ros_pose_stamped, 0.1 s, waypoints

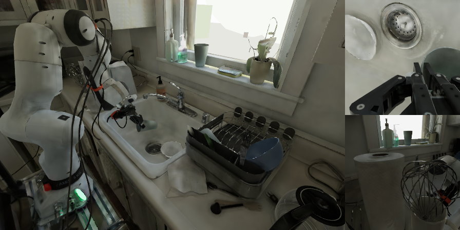R 461 175 -67, 32 -44 -84, -3 88 -47, 7. Camera 4 -594 577, 58 61 -54, 73 -69 -1
pose: {position: {x: 0.4607, y: 0.1747, z: -0.0667}, orientation: {x: -0.053, y: 0.958, z: -0.236, w: 0.151}}
gripper: {position: 0.0073}

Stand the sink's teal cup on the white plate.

pose: {position: {x: 0.4178, y: 0.1144, z: 0.0301}, orientation: {x: -0.114, y: 0.933, z: -0.340, w: -0.002}}
gripper: {position: 0.0003}
